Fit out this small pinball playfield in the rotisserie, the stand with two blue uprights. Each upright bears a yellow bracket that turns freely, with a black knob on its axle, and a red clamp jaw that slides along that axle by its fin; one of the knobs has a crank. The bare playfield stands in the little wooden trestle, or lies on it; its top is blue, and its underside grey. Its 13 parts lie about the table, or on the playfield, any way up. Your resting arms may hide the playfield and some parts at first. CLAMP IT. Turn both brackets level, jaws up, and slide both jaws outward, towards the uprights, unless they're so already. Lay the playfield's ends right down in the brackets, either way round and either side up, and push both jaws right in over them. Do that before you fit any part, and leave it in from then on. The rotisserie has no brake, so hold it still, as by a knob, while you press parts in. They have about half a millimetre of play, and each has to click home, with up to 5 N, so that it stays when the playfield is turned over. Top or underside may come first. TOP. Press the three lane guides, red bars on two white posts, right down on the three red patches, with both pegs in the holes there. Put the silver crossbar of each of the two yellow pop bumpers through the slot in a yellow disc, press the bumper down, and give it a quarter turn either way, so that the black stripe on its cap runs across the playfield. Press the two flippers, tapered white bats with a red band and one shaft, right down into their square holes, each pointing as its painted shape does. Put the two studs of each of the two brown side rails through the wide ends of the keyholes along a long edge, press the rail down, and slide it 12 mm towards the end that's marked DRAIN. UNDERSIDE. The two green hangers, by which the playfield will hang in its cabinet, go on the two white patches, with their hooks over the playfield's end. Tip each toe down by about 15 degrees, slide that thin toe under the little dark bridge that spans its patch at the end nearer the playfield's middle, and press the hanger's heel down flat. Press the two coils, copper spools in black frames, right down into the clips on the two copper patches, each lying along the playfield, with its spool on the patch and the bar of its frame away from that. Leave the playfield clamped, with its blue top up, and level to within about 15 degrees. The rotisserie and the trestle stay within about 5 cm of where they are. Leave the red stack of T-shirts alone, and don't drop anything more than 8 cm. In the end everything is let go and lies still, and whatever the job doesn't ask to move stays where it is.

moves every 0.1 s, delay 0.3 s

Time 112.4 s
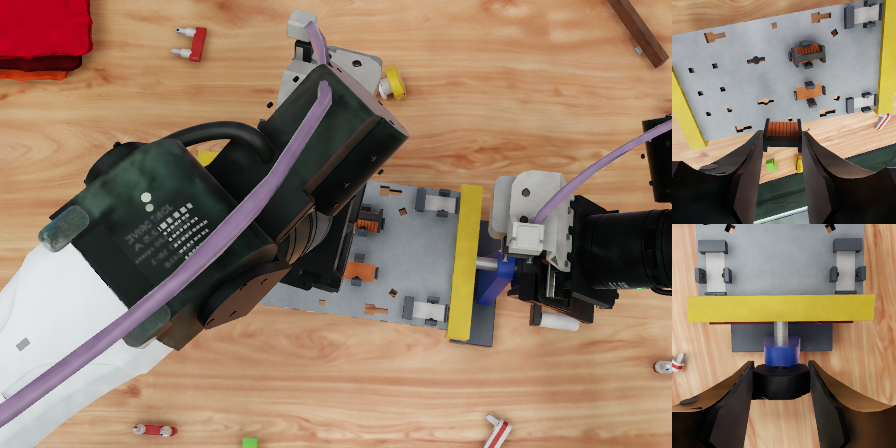C576 R538661279430571510513500599044 L496641281518591538596492474029

L502508504505491503490
L500510508505492503490
L500513507505494503490
L500514508504495504490
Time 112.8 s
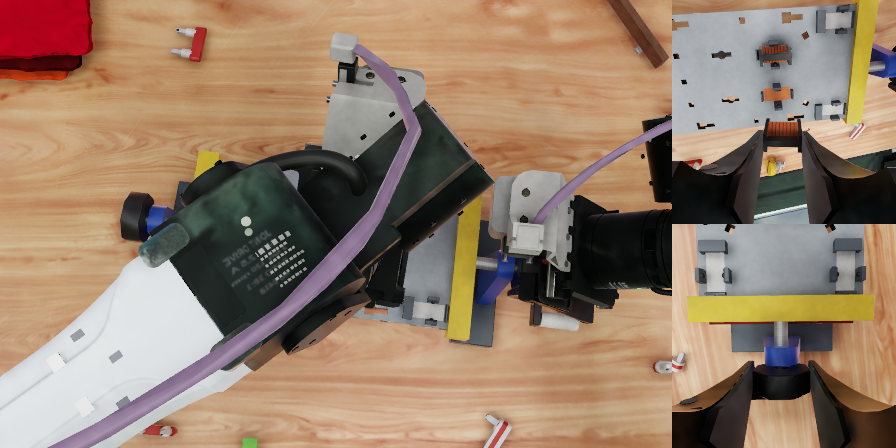C576 R538661279430571510513500599044 L504642278515591539598491482029

L500512509505496504490
L500510509505497505490
L499510508504498505490
L499510508504499505490
